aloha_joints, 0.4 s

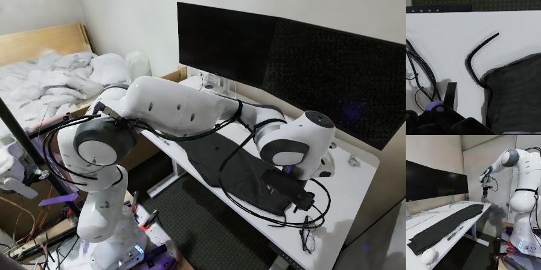R joints -41 5 -2 -109 -1 114 -40, 417 -401 140, -3 -2 -100, 3 100 -2, 88. Camera -37 -471 773, 53 53 -66, 70 -71 0
[-0.717, 0.087, -0.041, -1.901, -0.019, 1.983, -0.697, 1.00]

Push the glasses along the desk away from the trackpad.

[-0.869, 0.295, -0.020, -1.681, 0.025, 1.985, -0.861, 1.00]
